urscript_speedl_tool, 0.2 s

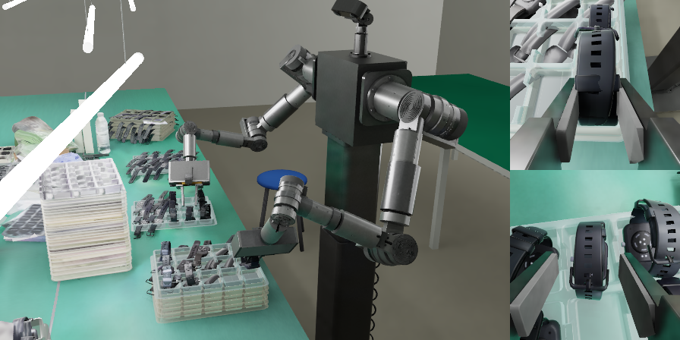R -241 836 1939, 4 77 -64, -100 2 -3, 39. L -2 746 1368, -22 71 67, 96 5 27, 20. Camera 903, 0 34 94, 100 0 0

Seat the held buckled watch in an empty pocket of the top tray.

speedl(in_tool([-0.021, -0.001, 0.024, 0.00, 0.00, 0.00]), a=5) # right
rq_move(133) # right
speedl(in_tool([-0.031, 0.004, 0.037, 0.00, 0.00, 0.00]), a=5) # left
rq_move(212) # left
